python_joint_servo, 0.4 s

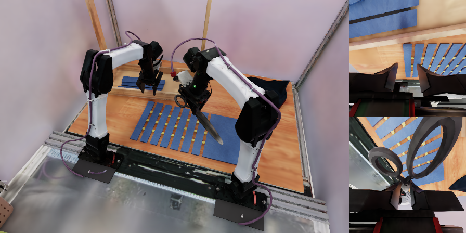R joints 45 102 105 -82 -9 -19, 223 -62 195, 1 25 -97, 90 -42 -10, 26. L joints -15 111 96 -64 -3 -15, 363 205 102, 17 0 -98, 0 -100 0, 60. Camera -325 -133 810, 61 18 -77, 28 -96 0
right.servo_j([0.786, 1.782, 1.827, -1.426, -0.161, -0.327])
right.gripper.move(0.026)
left.servo_j([-0.269, 1.942, 1.669, -1.120, -0.052, -0.254])
left.gripper.move(0.060)

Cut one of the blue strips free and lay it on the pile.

right.servo_j([0.947, 1.697, 1.827, -1.215, -0.226, -0.543])
right.gripper.move(0.000)
